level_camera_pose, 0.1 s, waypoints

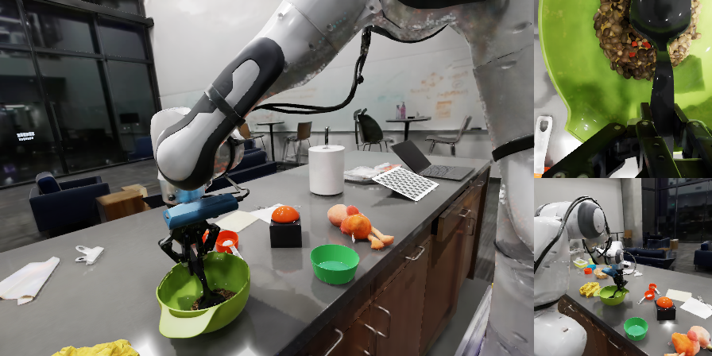R -186 333 516, 1 100 0, -82 0 -57, 22. Camera 413, -2 25 97, 100 7 0
R454583379501600500418500443022

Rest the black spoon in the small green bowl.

R454568379501600500418500443000
